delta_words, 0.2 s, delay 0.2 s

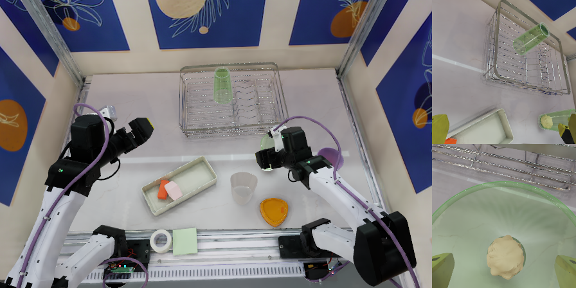R 174 854 465, -25 74 62, 94 4 34, 78. L -237 677 435, 34 54 77, 79 -60 7, 92. Camera 968, -2 86 50, 100 2 0

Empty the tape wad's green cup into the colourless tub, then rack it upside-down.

R left 62 up 90 away 33 tipaway 2 cw 1 tipleft 24 close 41 L right 66 up 11 away 31 tipaway 7 ccw 3 tipright 31 open 1
